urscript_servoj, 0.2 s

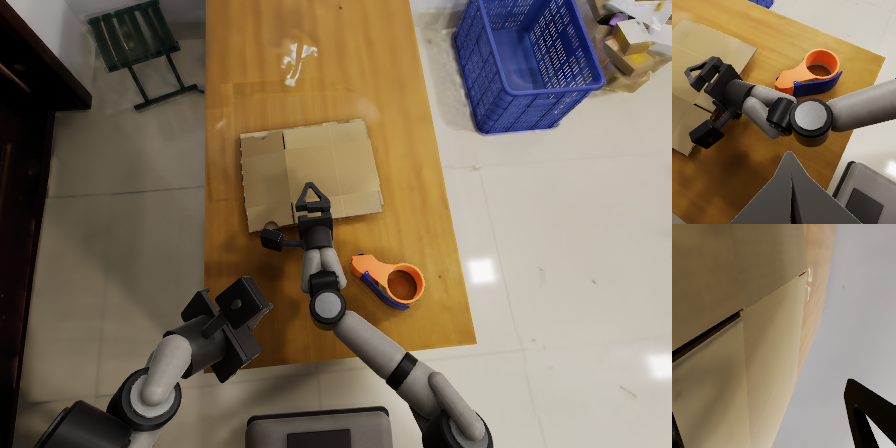R joints -52 11 -56 -73 -31 41 -9, 741 -13 60, 95 8 -30, 29 3 96, 76. L joints -108 59 -74 -101 88 41 -31, 492 57 286, 40 -63 -67, -85 -53 0, 0. Torso joints 419. Base. Camera 428 -16 848, 31 -6 -95, -6 -100 4
servoj([-0.9063, 0.1862, -0.9771, -1.2714, -0.5441, 0.7242, -0.1496]) # right
rq_move(40) # right
servoj([-1.8798, 1.0218, -1.2944, -1.7669, 1.5431, 0.7233, -0.5353]) # left
rq_move(255) # left
set_torso([0.419])
set_base([0.000, 0.000, 0.0000])

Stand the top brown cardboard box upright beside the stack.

servoj([-0.9066, 0.1608, -0.9618, -1.2278, -0.5553, 0.7012, -0.1514]) # right
rq_move(41) # right
set_base([0.000, 0.000, 0.0001])
